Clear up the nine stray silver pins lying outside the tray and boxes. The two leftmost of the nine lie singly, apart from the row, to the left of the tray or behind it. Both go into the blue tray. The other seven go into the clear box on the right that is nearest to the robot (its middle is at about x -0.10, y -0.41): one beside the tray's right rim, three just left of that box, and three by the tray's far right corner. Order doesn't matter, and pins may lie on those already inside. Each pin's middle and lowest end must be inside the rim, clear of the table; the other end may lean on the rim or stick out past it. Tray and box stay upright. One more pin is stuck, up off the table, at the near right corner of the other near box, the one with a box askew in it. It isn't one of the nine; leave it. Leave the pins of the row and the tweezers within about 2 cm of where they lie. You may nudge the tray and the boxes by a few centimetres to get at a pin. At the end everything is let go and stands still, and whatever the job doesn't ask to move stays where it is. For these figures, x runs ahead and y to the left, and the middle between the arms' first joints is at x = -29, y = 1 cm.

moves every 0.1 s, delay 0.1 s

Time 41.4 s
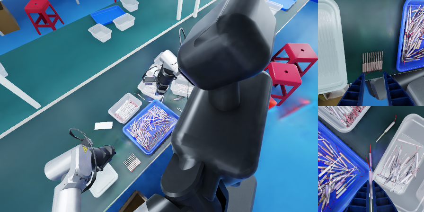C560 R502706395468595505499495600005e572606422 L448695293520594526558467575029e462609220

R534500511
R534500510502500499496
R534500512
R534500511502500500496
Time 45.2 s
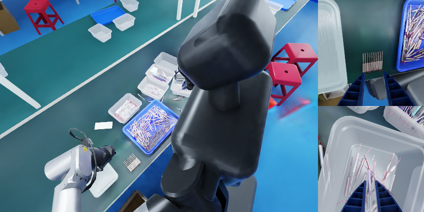C560 R547723419469594516499483598014e600597416 L448695293520594526558467575029e462609220

hold
R494488495
R487475491
R477462487
R474456485
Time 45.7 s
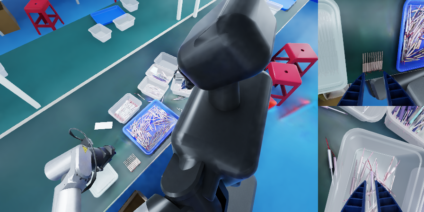C560 R543714416470594516499483599014e597592417 L448695293520594526558467575029e462609220

R467462482499500498500
R463470481498500495500
R457482482497500495500
R457492484497501494500e487557505
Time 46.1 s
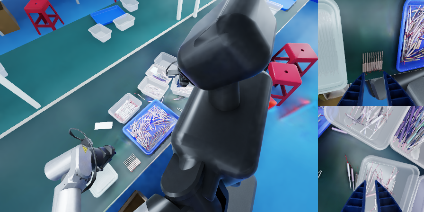C560 R532703408478597513499486599014e591594418 L448695293520594526558467575029e462609220

R458497485496502494500e477560503
R458497484495502494500
R461498486496502493500
R462498484496502493500
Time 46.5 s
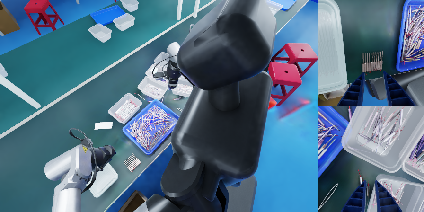C560 R517702402491599508501492600014e579612419 L448695293520594526558467575029e462609220

R463499484496501492500e445516497
R463499484496501492500e443507495
R465498488497502492500
R466506488498502493500
